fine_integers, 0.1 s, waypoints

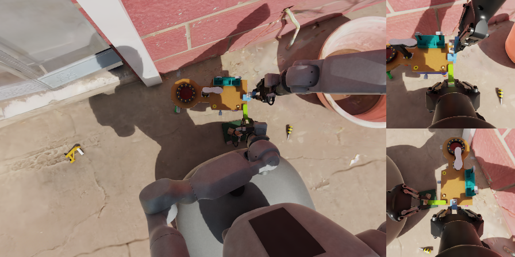R 416 -192 177, 9 26 -96, 94 -33 0, 13. L 335 -146 139, 46 -16 -87, -32 -95 0, 17. Camera 312 99 1142, 5 -2 -100, -32 -95 0
41639,-19240,17743,-24147,-17126,-3405,1338,33464,-14552,13946,29247,-4760,7570,1725

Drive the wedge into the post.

41676,-19241,17738,-24284,-17072,-3304,0,33716,-14782,13856,29229,-4914,7583,0
